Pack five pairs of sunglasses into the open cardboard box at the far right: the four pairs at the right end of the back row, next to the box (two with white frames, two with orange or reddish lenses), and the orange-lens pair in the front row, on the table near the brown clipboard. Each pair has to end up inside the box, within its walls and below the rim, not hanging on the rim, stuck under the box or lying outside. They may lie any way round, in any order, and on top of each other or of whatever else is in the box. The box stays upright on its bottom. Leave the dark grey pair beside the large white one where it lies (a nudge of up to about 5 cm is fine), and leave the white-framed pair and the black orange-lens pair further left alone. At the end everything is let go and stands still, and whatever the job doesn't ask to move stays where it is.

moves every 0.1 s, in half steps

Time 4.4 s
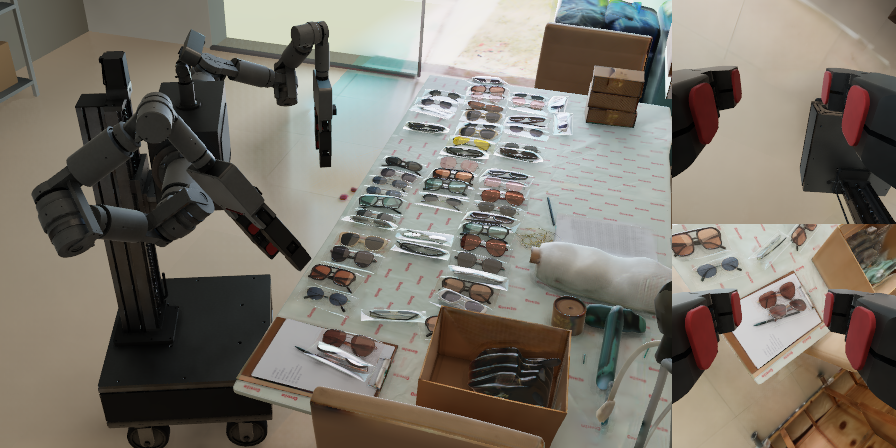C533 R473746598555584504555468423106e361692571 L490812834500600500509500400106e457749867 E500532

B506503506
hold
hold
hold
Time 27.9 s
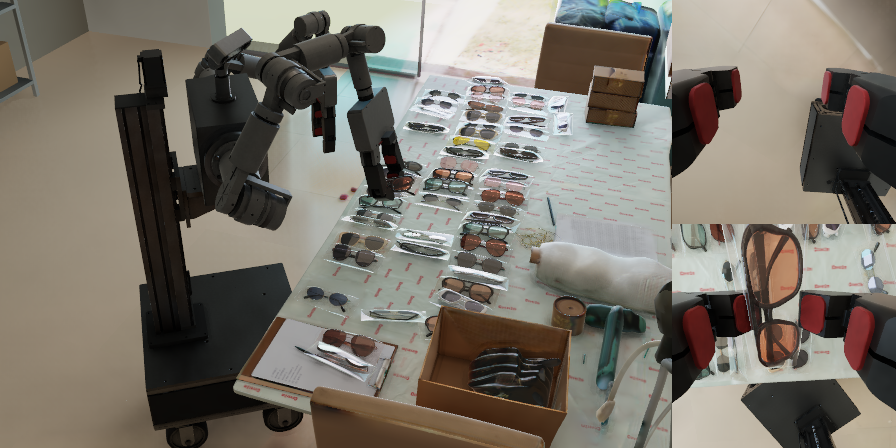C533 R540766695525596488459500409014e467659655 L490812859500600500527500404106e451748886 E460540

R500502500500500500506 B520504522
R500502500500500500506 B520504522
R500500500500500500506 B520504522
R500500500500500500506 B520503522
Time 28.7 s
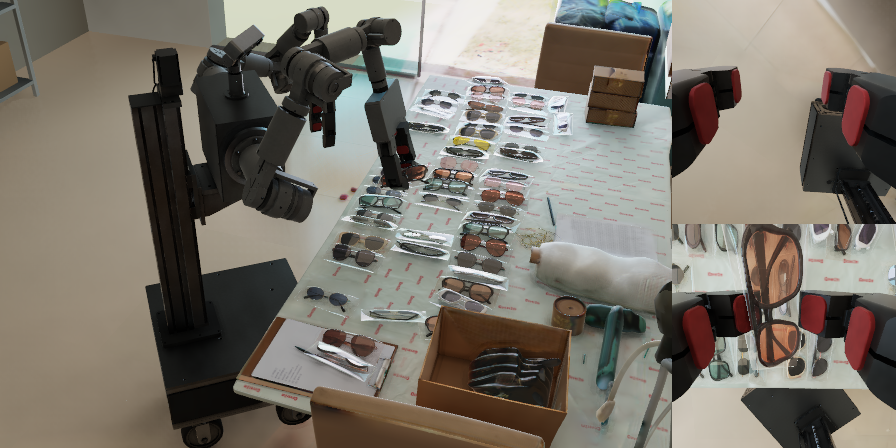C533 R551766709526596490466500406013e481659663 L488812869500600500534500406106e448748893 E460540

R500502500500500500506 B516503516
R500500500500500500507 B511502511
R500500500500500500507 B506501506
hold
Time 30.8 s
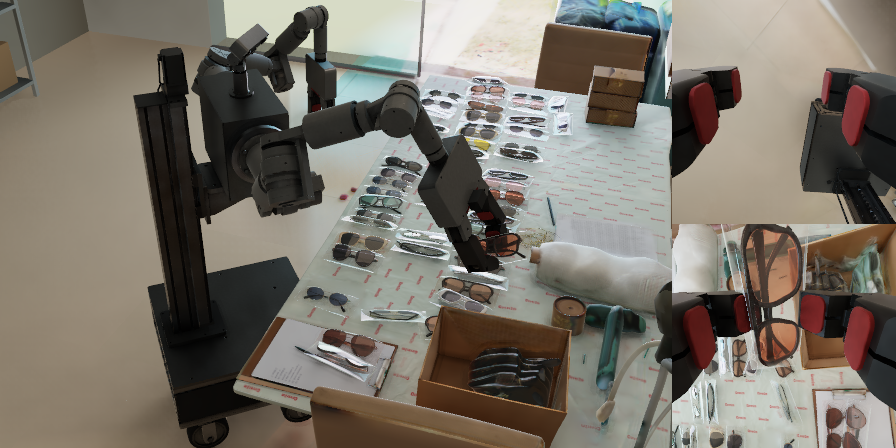C533 R589740587549587500459523412015e472674591 L488812872500600500536500407106e446748895 E460540

R470630398509490507505e495590417
R474618435507490508505e498578437
R482590462506490506505e504558458
R489554481503494503505e503536478
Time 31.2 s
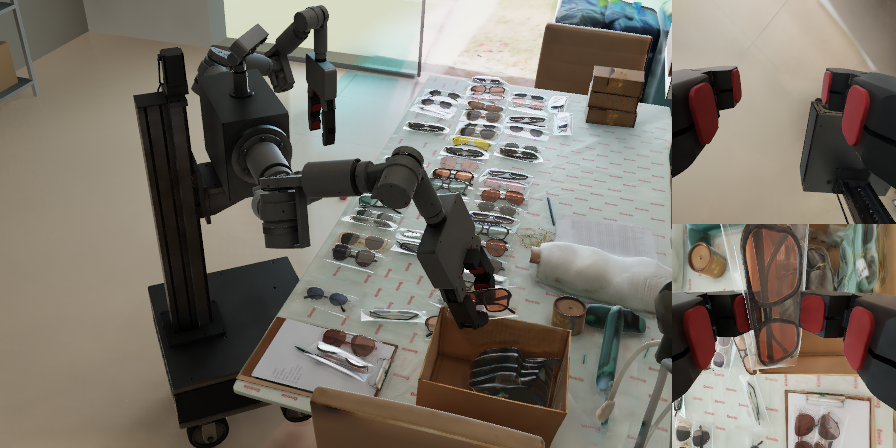C533 R583765571543590508464525410015e472690577 L488812872500600500536500407106e447748895 E460540

R497520492503498501505e501514491
R500504500500500500505
R501502502500500500505
R501500502500500500505
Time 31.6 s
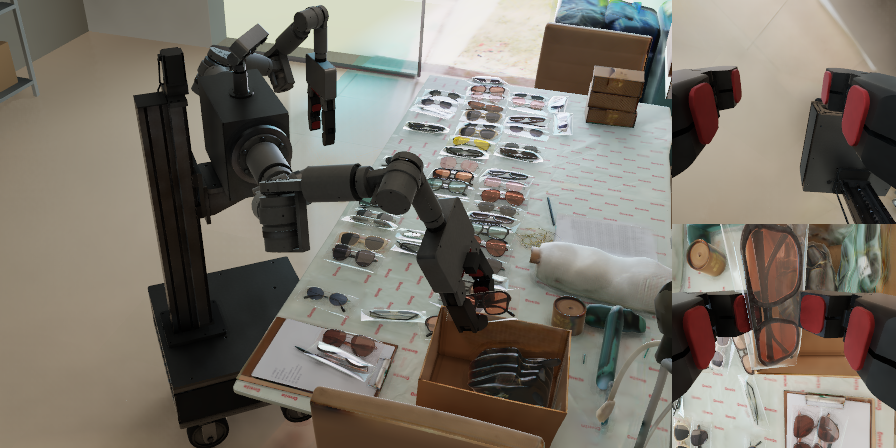C533 R583767571543590509465526410014e472692576 L488812872500600500536500407106e447748895 E460540

R500500500500500500506
R500500500500500500506
R500502500500500500506
R501506497500500500506e500502500
R502518495497498499506e496502499
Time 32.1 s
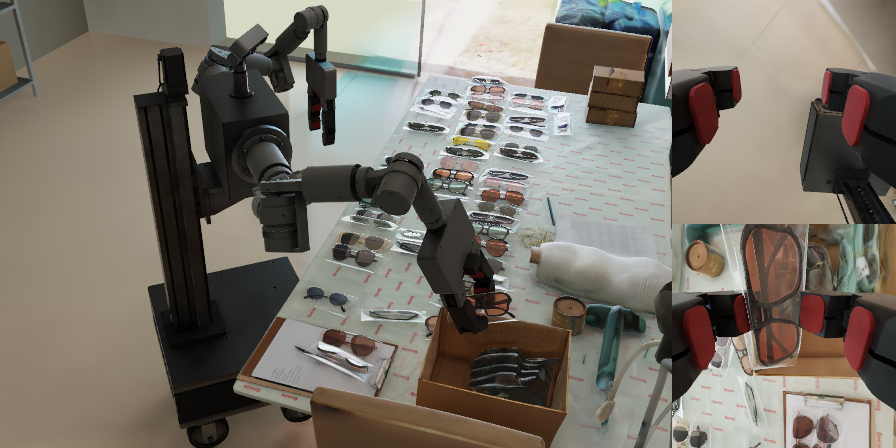C533 R583768571543590509465526410014e472692576 L488812872500600500536500407106e447749895 E460540

R504536492496496499506e491504499
R503554490496496499506e489508498
R502568489496496499506e484510497
R498578490497498499506e482512496
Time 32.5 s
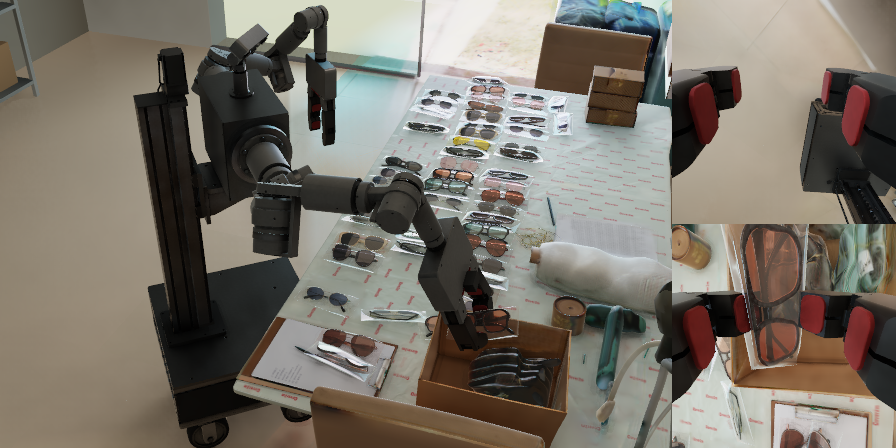C533 R583781569543590507467523408014e469694575 L488812872500600500536500407106e447749895 E460540

R493586492500498500506e479514495
R488588496502500499506e481516494
R485584499504502501506e481516494
R484574502506502500506e485516495
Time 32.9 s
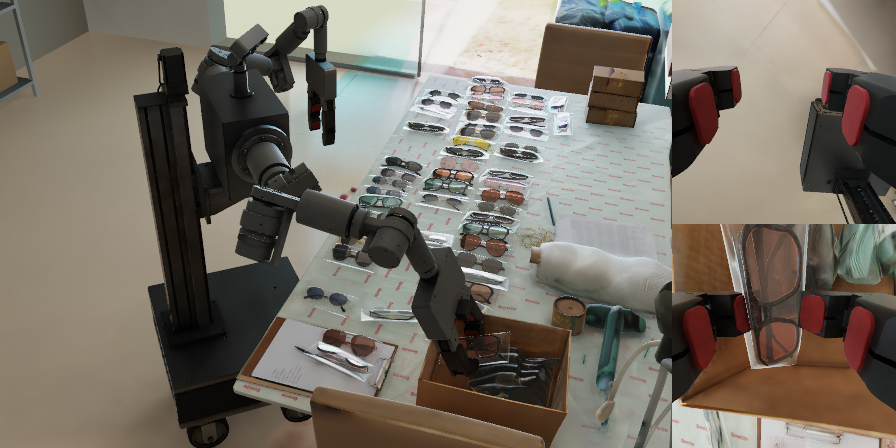C533 R580799568542590509467524409014e466696574 L488812872500600500536500407106e447749895 E460540

R486556503504502499506e486512497
R491534503502502499506e490508497
R498512501502500499506e497504499
R502502499502500499506
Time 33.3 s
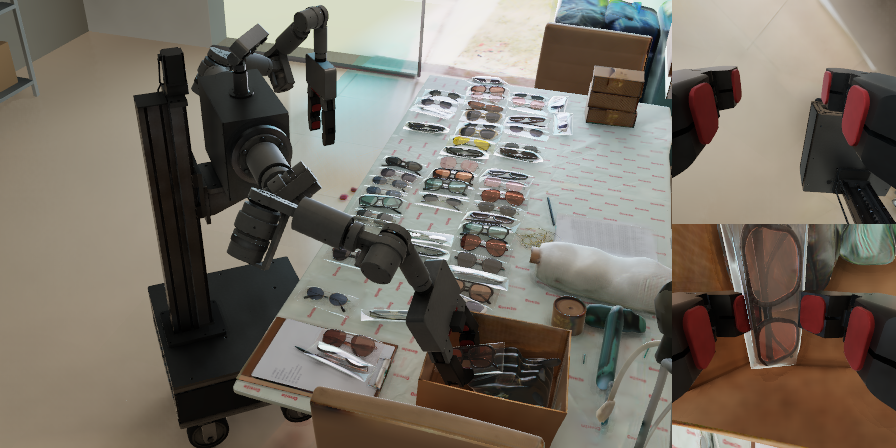C533 R578805569543590510467526409014e464698574 L488812872500600500536500407106e447749895 E460540

R500500500500500500506
R501500502500500500506
R501500502500500500506
R500500500500500500506
R503512501500500500506
R504522505500500500506
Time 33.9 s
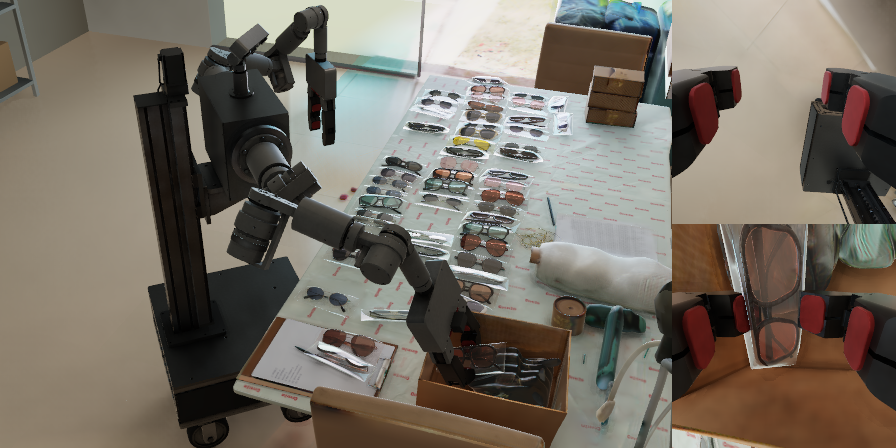C533 R579806568543590510467526409014e464698574 L488812872500600500536500407106e447749895 E460540

R503518501500500500506
R500514500500500500506
R500504500500500500529
R500498500500500500526
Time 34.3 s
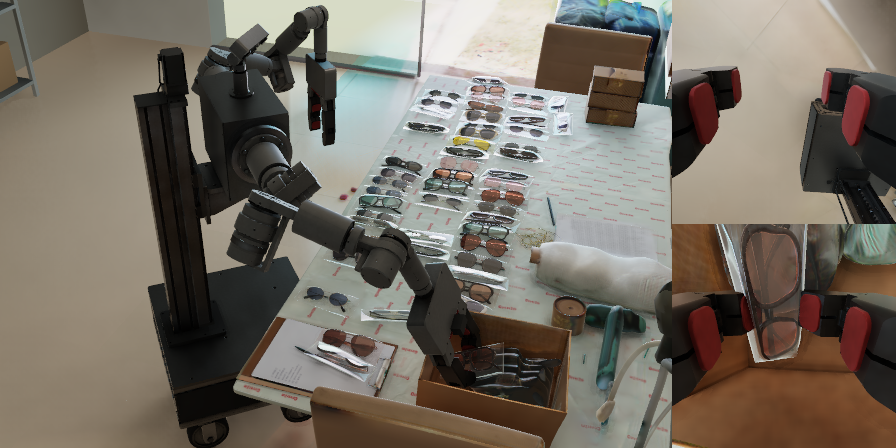C533 R579807569544589510467526409027e464699573 L488812872500600500536500407106e447749895 E460540

R498494501500500500521
R497492499500500500509
R497486499500500500518
R496482501500500500511
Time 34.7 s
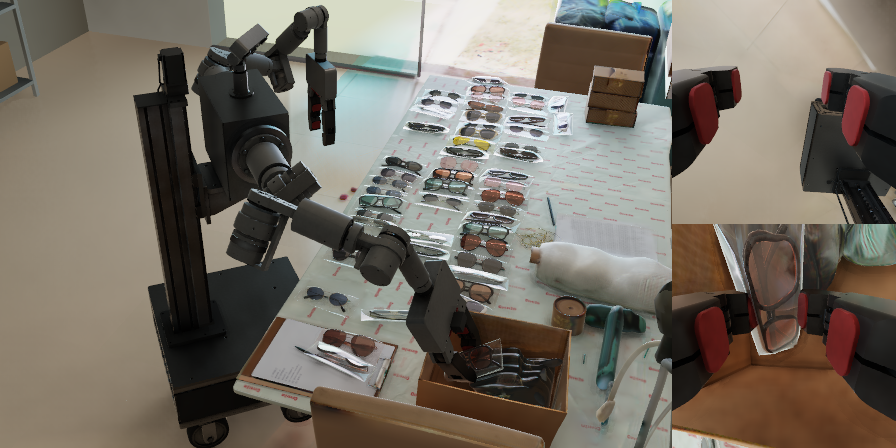C533 R579805569544589511467527409059e464698574 L488812872500600500536500407106e447749895 E460540

R496464499500500500514
R493448498500500500508
R490432497498500501519
R489422498498500501517
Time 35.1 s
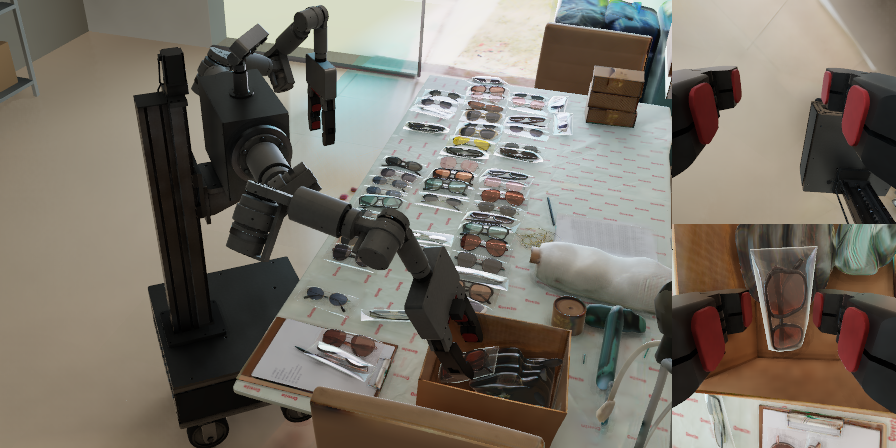C533 R577794568543590510467526409088e463694576 L488812872500600500536500407106e447749895 E460540

R489416498500500500521
R489416498500500500515
R496426518500500500505
R503434539
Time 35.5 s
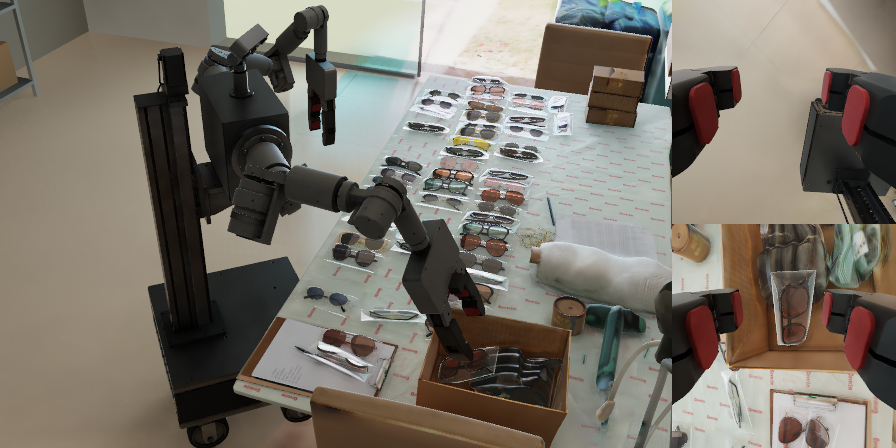C533 R576777570543590509466526409106e463687581 L488812872500600500536500407106e447749895 E460540

R506440551
R508440550
R507450542
R506460534
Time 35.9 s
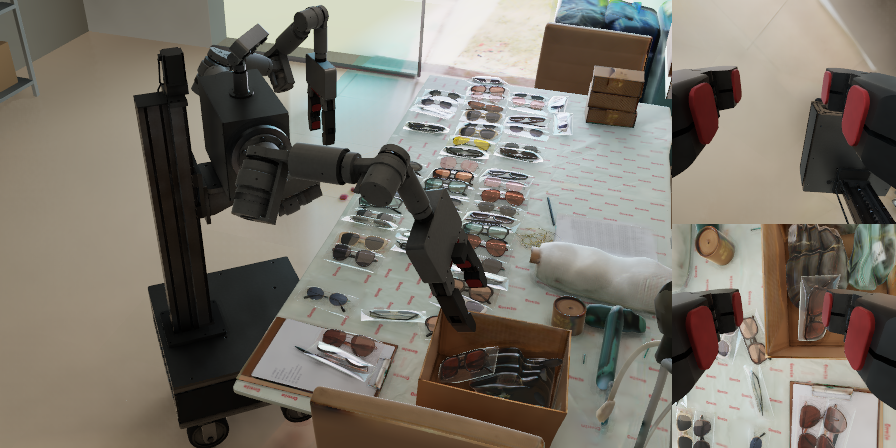C533 R578766580544590510467526409106e464680587 L488812872500600500536500407106e447749895 E460540

R502480518
R499496504
hold
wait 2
R501500504e508496504
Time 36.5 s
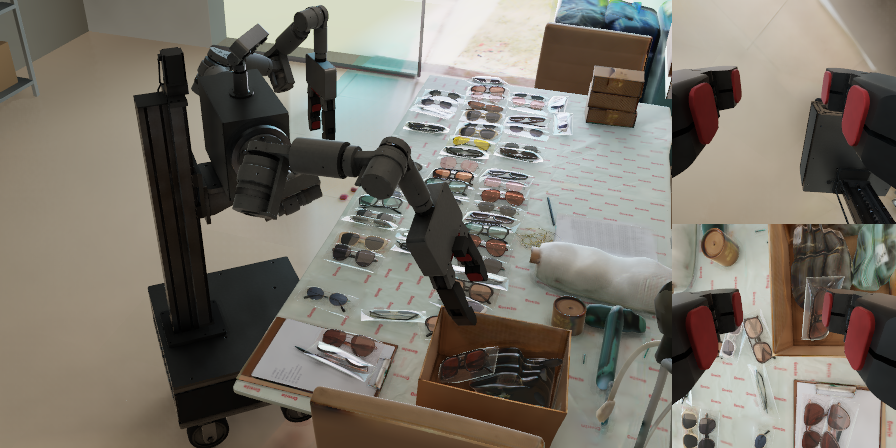C533 R578764581544589510467526409106e465678589 L488812872500600500536500407106e447749895 E460540

R508500510499504504500e519486512
R515498518499510509500e537474527
R522502530498514511500e551464541
R527508546498516513500e564460553
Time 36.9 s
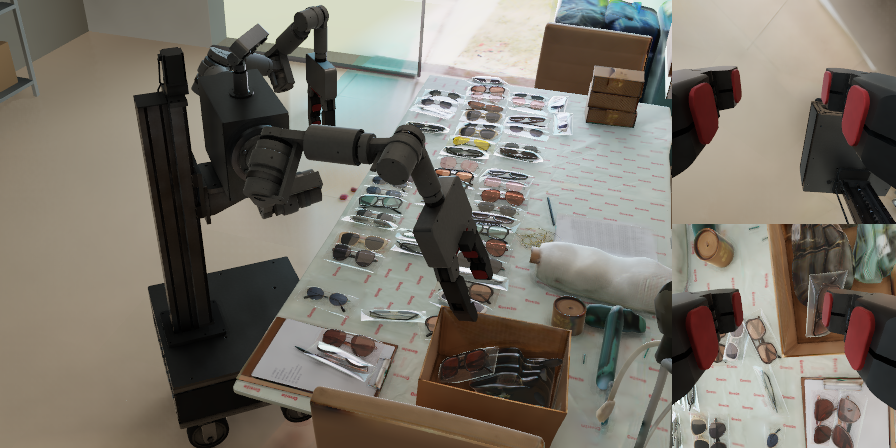C533 R581764586538592506458523412106e473672595 L488812872500600500536500407106e447748895 E460540

R534518560498518518500e580462563
R539534577499518520500e596468572
R538554593499516520500e603478580
R534572605499516522500e609490584
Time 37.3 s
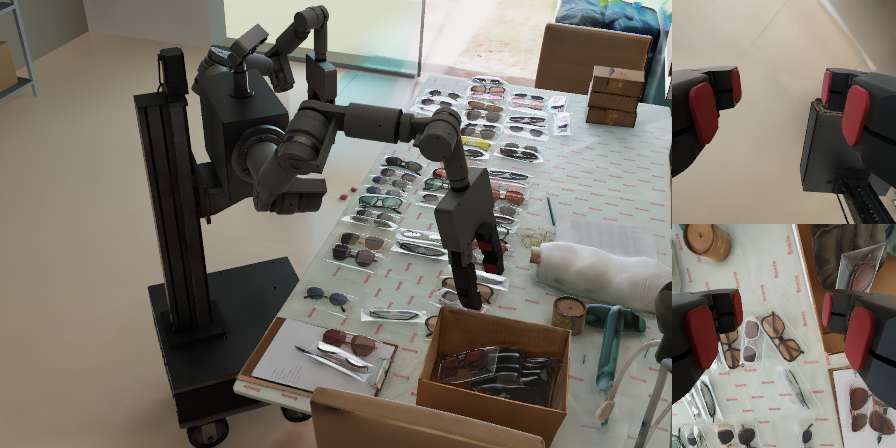C533 R588770599528596501445516418106e489666607 L488812872500600500536500407106e447748895 E460540

R526588614500516523500e613506584
R514600616501516525500e610520581
R501606614501514525500e599530575
R491604603502512523500e585536565
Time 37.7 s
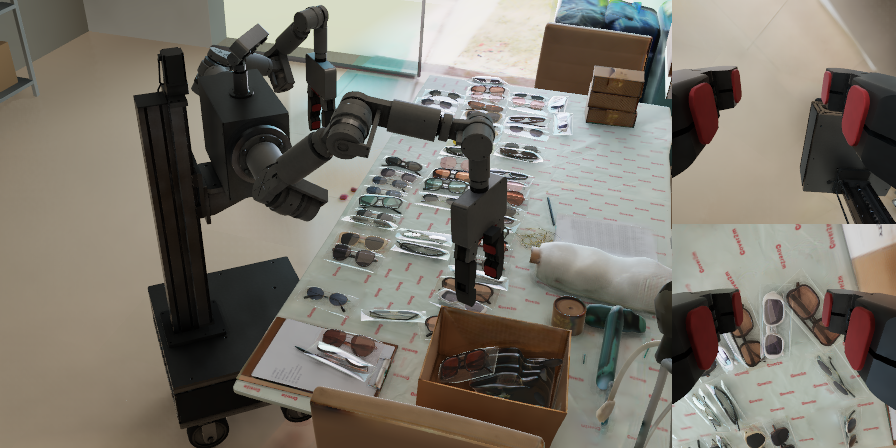C533 R592792626509600499433505426106e512670625 L488812872500600500536500407106e446748895 E460540

R483592587502510518500e566536553
R481570566501506515500e546530539
R487544541501504508500e530520523
R495518517e512508511
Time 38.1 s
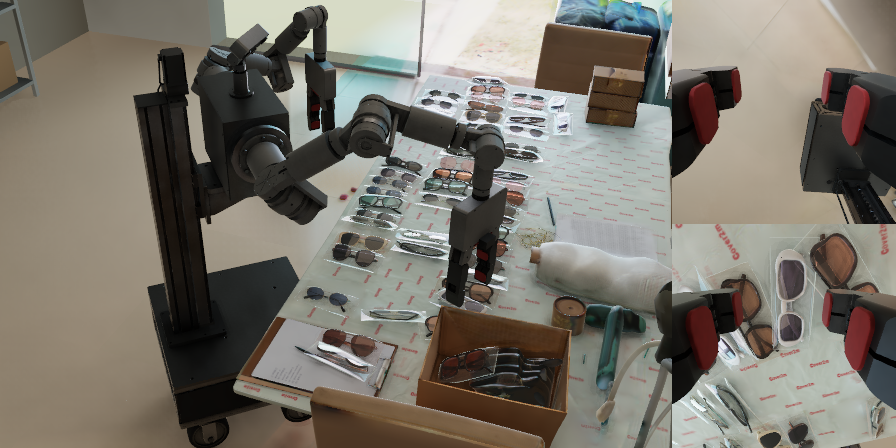C533 R589804639500600500430500428106e522675633 L487812872500600500537500407106e446748895 E460540

R499504504
hold
hold
hold
R495504498
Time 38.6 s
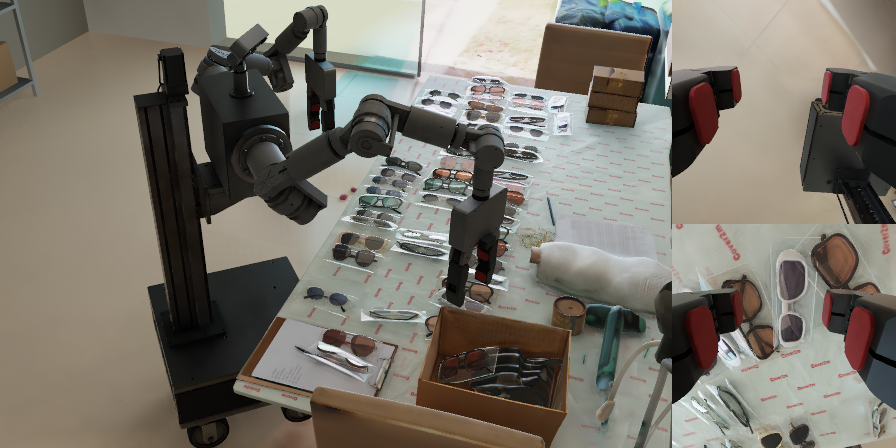C533 R589804639500600500430500429106e522675633 L487812872500600500537500407106e446748895 E460540

R488510496498502501500
R487518494498502501483
R488524496500502500483
R492522496500502500508
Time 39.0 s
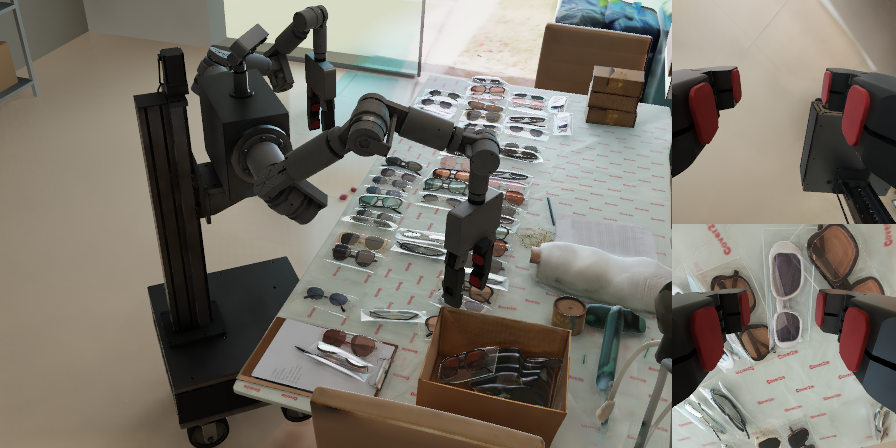C533 R587808638500600500429500429088e521675633 L487812872500600500537500407106e446748895 E460540

R495522498500500500481
R492526496500500500485
R495518498500500500515
R497518499500500500487
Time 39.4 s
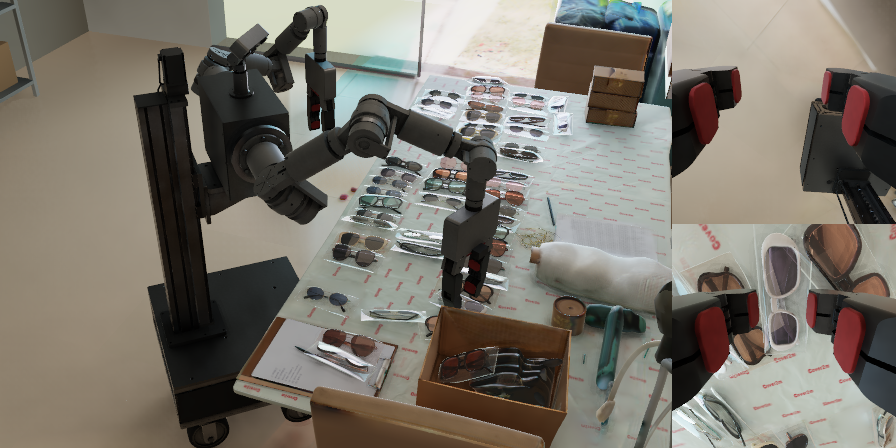C533 R586812638500600500429500430058e521675632 L487812872500600500537500407106e446748895 E460540

R499526496500500500493
R499518498500500500514
R497516497
R496524495
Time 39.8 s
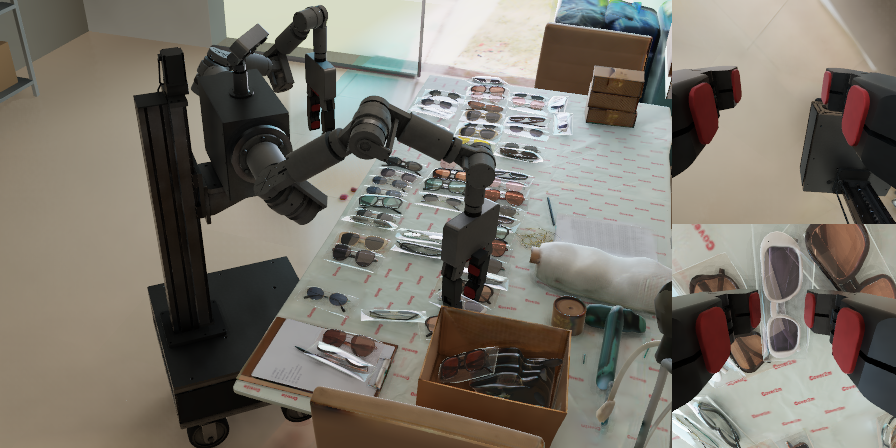C533 R585816637500600500429500430062e522676632 L487812872500600500537500407106e446748895 E460540

R497518497
R499510496
R499508496
R499506498500500500480
